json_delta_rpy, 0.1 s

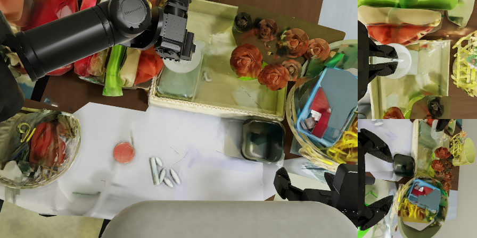R 272 -221 182, 57 10 -81, 16 -99 -1, 92. L 490 129 112, 20 -4 -98, 7 -100 5, 7. Camera 161 43 955, 19 5 -98, 27 -96 0

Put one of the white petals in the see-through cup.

{"left": {"grip": 0.20}}
